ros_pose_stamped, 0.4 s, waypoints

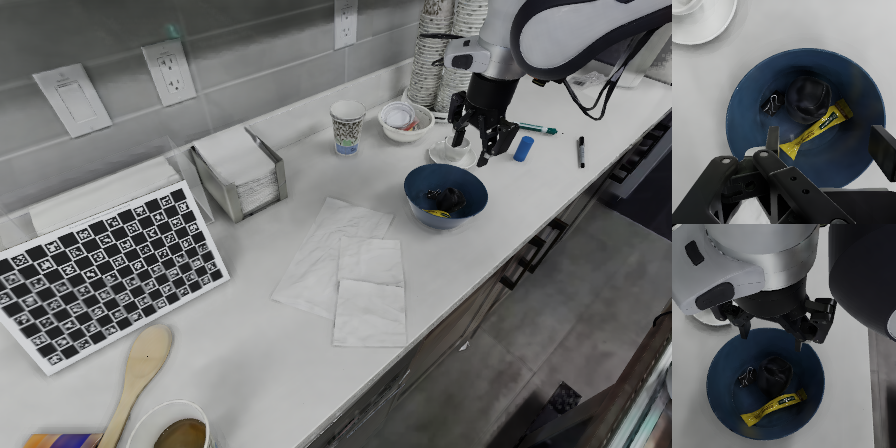R 540 35 154, 0 -2 -100, -98 18 0, 68. Camera 261 606 576, 52 -43 -74, -63 -78 1
pose: {position: {x: 0.5397, y: 0.0348, z: 0.1537}, orientation: {x: 0.639, y: -0.769, z: 0.006, w: 0.007}}
gripper: {position: 0.0678}

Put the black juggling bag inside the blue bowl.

pose: {position: {x: 0.5395, y: 0.0399, z: 0.1518}, orientation: {x: 0.643, y: -0.766, z: -0.002, w: 0.002}}
gripper: {position: 0.0681}
